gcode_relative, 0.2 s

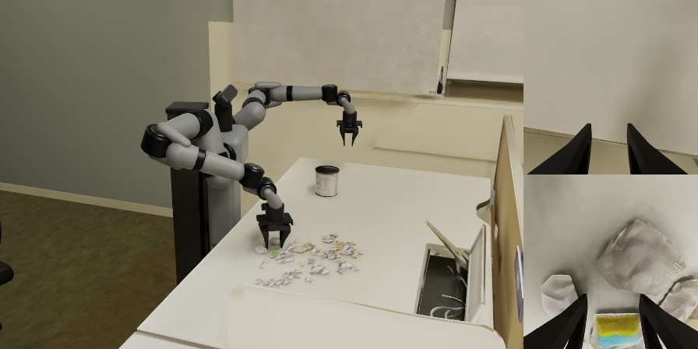R 237 -303 16, -1 0 -100, 95 31 -1, 42. L 470 419 130, 0 -1 -100, -100 0 0, 28. Base. Camera 393 -1880 823, -11 93 -34, 99 12 0

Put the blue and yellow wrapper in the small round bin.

T1 G91 G1 X1.3 Y-0.4 Z-2.0 A-0.1 B0.4 C-0.1 S51.2
T2 G91 G1 X0.0 Y0.0 Z0.0 A0.0 B0.0 C0.0 S28.4
